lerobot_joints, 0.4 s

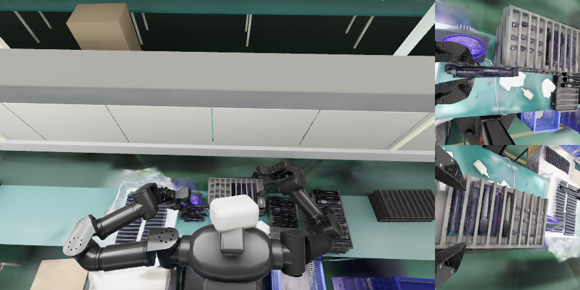R joints -29 -49 26 -125 6 44 92, 376 -148 244, -7 53 -85, 99 14 0, 92. L joints -69 102 -70 -155 48 45 -44, 246 207 262, 5 -47 -88, -100 -7 -2, 20. Camera -89 41 1417, 54 2 -84, 3 -100 0
{"right_j1.pos": -28.6, "right_j2.pos": -48.9, "right_j3.pos": 25.6, "right_j4.pos": -125.2, "right_j5.pos": 5.7, "right_j6.pos": 43.9, "right_j7.pos": 92.3, "right_grip.pos": 100, "left_j1.pos": -68.5, "left_j2.pos": 101.8, "left_j3.pos": -69.9, "left_j4.pos": -154.6, "left_j5.pos": 47.7, "left_j6.pos": 44.5, "left_j7.pos": -44.5, "left_grip.pos": 22}

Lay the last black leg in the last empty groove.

{"right_j1.pos": -28.6, "right_j2.pos": -48.9, "right_j3.pos": 25.6, "right_j4.pos": -125.2, "right_j5.pos": 5.7, "right_j6.pos": 43.9, "right_j7.pos": 92.3, "right_grip.pos": 100, "left_j1.pos": -74.7, "left_j2.pos": 82.0, "left_j3.pos": -72.4, "left_j4.pos": -142.8, "left_j5.pos": 61.7, "left_j6.pos": 54.9, "left_j7.pos": -29.8, "left_grip.pos": 8}
